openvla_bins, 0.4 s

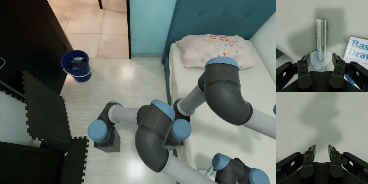R 777 227 803, -3 47 88, 52 76 -39, 30. L 489 490 802, -2 47 88, 62 70 -35, 51. Camera 1493, 2 -47 -88

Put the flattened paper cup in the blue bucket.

128 128 128 128 128 128 91 132 132 142 128 128 128 154
